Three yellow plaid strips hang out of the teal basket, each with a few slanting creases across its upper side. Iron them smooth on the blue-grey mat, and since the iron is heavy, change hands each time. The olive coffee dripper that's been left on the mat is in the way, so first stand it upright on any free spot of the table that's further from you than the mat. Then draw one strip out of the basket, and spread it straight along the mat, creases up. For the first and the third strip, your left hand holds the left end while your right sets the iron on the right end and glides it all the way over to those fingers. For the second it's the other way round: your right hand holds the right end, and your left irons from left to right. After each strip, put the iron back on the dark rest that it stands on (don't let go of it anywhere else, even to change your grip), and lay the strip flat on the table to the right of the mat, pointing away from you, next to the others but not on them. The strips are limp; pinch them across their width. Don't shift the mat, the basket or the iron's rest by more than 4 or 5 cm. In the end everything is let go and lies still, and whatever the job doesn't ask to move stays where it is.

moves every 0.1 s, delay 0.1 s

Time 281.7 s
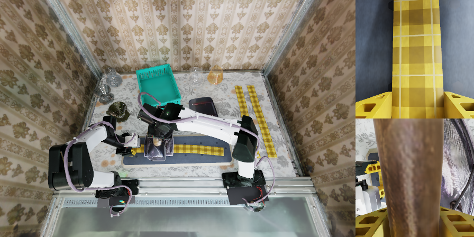C560 R474669328469594517595531499036 L442705326549587500501499400044

R497507502 L501501497
R498508501 L501501497
R500508500 L501501497
R501509500 L501501497
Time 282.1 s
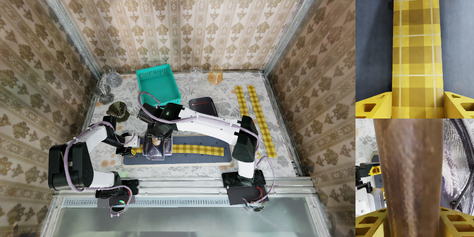C560 R473669329468593519594533499036 L442705326549587500501499400044

R502508499 L501501497
R501506499 L501501497
R500503500 L501501497
R500503500 L501501497
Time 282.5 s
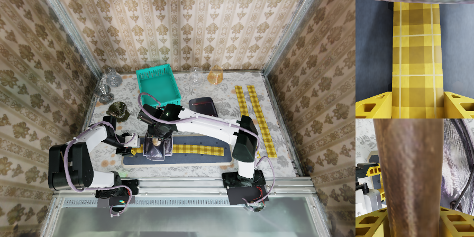C560 R473670329469593518595532499036 L442705325549587500501499400044

R500503500 L501501497
R500503500 L501500498
R500503500
R500502500
R500502500
R503502501
R506502502
R516502504
R525502506500498499490
